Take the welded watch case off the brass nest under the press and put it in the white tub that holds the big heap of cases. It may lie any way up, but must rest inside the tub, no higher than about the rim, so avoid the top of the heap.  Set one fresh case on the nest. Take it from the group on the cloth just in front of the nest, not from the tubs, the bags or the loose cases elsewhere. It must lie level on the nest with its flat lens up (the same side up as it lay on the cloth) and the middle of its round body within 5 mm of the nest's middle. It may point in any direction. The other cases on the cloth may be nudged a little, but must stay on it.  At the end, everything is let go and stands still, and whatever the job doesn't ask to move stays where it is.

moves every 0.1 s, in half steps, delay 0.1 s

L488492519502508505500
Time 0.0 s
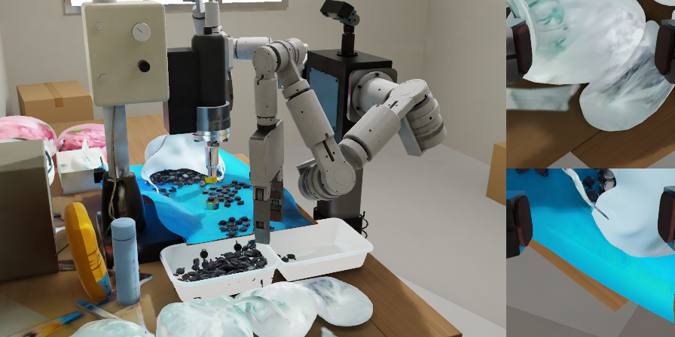C520 R464631796500600497412501547101e457587846 L513660586504600506536493593102e551618569

L474486535502516512500
L462480554502524516500e504478486
L455474566505530519500e505472483
L452470569507534520500
L444468581510538522500
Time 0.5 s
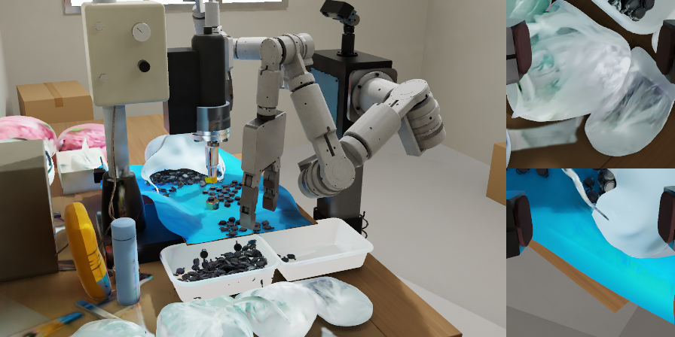C520 R464631796500600497411501547101e457587846 L505655598492599510555496583102e550615568

L439466589514540523500
L438464591517540522500
L440466590518540519500
L442468586519538517500
L447472575518532514500
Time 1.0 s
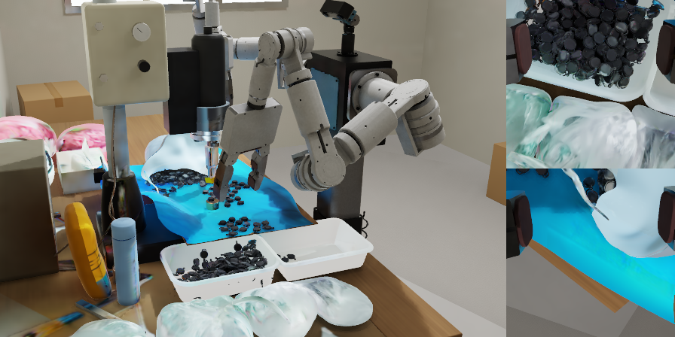C520 R464631796500600497412501547101e457587846 L491647620481594528581499559102e546615573

L454474568515528511500
L466482551511520509500
L474486537508514508500
L486494518503508503500
L496500505
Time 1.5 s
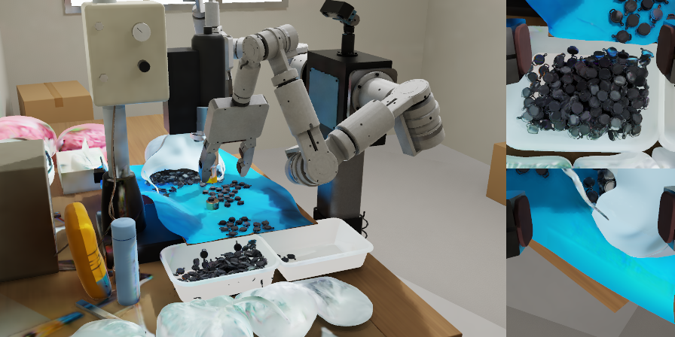C520 R464631796500600497412501547101e457587846 L480640636479587545593502538102e542615578

hold
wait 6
L504506528507504503500
L506512557514508504500
L511520587519514506500
L513524608523518507500
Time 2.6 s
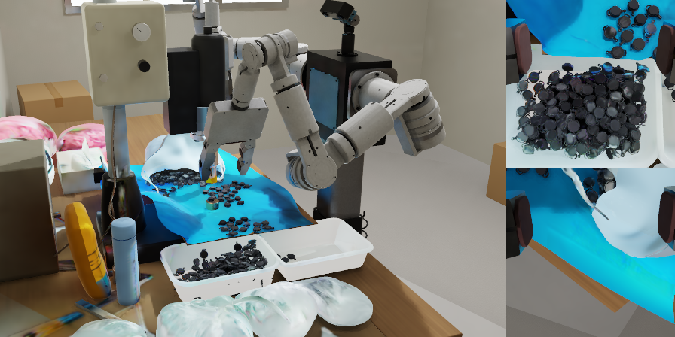C520 R464631796500600497412501547101e457587846 L480642644480583552594502534102e542620581

L518526618525518508500
L519528625527520507500
L517528620528520505500
L516526611524518504500
L514520586519514501500
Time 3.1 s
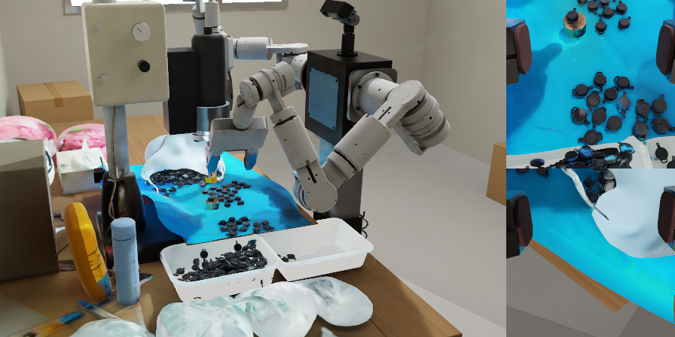C520 R464631796500600497412501547101e457587846 L483648672484569571598503519102e545639591

L511516566514510502500
L506508533508504501500
L502502510
hold
hold
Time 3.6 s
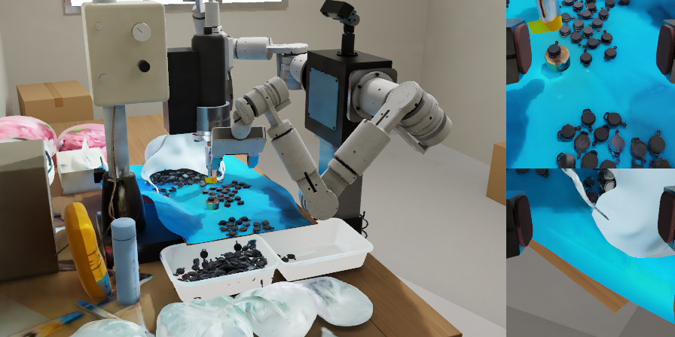C520 R464631796500600497412501547101e457587846 L485651686489560579599503512102e548649599

L486524513508498501460
L473548528516496503460
L464578539523494501491
L454592548529492503481
L452602553530492502500
L451604555530492502508
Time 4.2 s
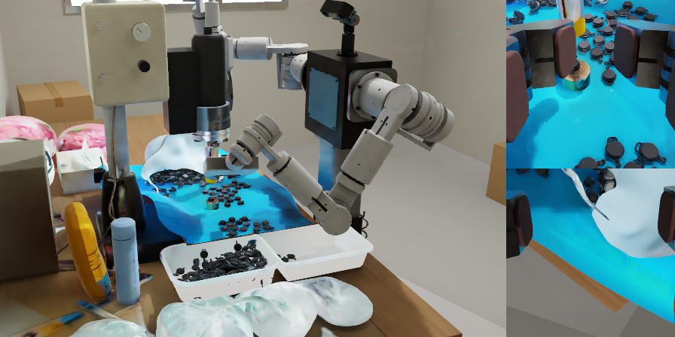C520 R464631796500600497412501547101e457587846 L476664694483546587599505516039e558662606

L456590553525494502500
L462576549522496500500
L472556547513498499505e507508509
L482542547507500499500e503502499
L494532541504500502500
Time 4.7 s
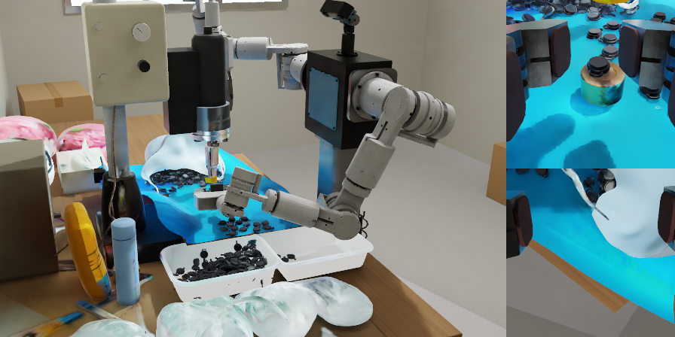C520 R464631796500600497412501547101e457587846 L464685709478526594598503522047e567671617

L499524534504500500500
L501514518503500499506
L500504506e500500489
Le499498487
hold
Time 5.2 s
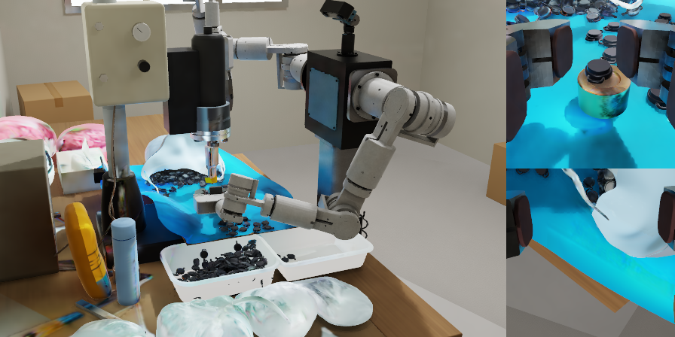C520 R464631796500600497412501547101e457587846 L463688715478523595598504522042e568672618

L501500498500500500507
hold
hold
hold
L500500500500500500506
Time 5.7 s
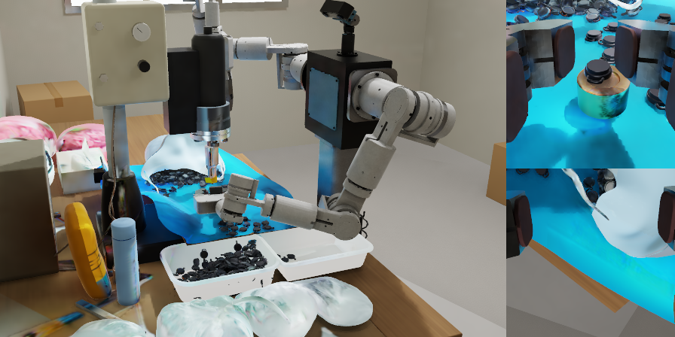C520 R464631796500600497412501547101e457587846 L463689715478523595598504522044e568672618

hold
hold
hold
L500500500500500500507
hold
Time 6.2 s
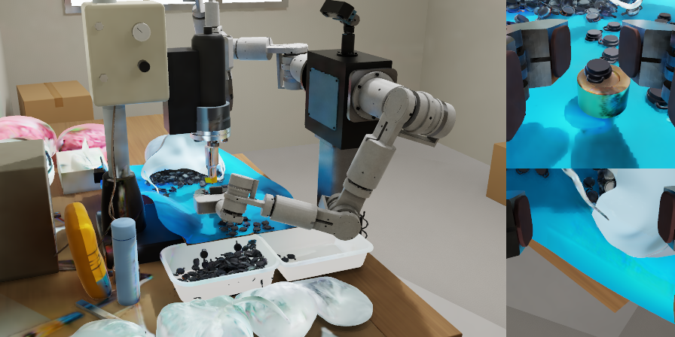C520 R464631796500600497412501547101e457587846 L463689715478523595598504522047e568672618

hold
hold
L500500500500500500506
hold
hold
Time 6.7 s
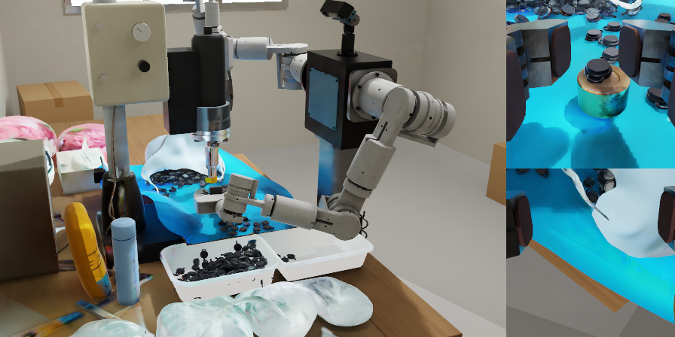C520 R464631796500600497412501547101e457587846 L463689715478523595598504522044e568672618

hold
hold
hold
hold
L500500500500500500505
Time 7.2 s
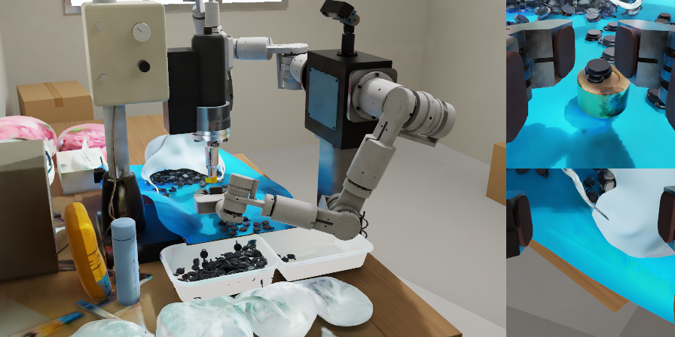C520 R464631796500600497412501547101e457587846 L463689715478523595598504522043e568672618

hold
hold
hold
L500500500500500500506
hold
